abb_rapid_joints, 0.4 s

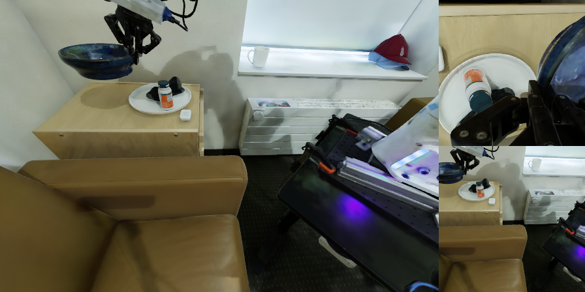R joints 27 38 3 -89 -1 149 71, 685 403 183, 30 22 -93, 62 70 36, 11. Camera 157 572 353, 47 -50 -72, -69 -73 5
MoveAbsJ [27.3,38.0,3.3,-89.5,-0.7,149.0,70.6], vmax, fine, tool0;
g_MoveTo 10.9;

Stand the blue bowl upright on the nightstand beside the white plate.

MoveAbsJ [33.0,41.6,-1.0,-83.6,-2.9,145.4,73.3], vmax, fine, tool0;
g_MoveTo 0.0;
